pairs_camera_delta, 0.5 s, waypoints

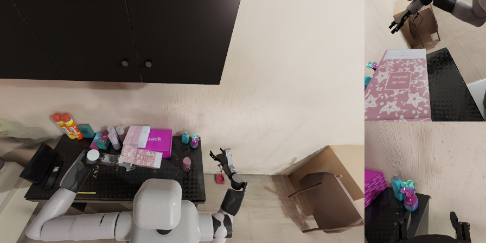R 239 208 1101, -28 -51 81, 96 -18 22, 70. L -275 272 973, 78 33 53, -13 91 -38, 3. Camera 1167, 3 -66 -75

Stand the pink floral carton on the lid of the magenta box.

L: position x=+13 y=-23 z=+7 rotation rx=+11.9 ry=+4.6 rz=+3.4 grip=-3
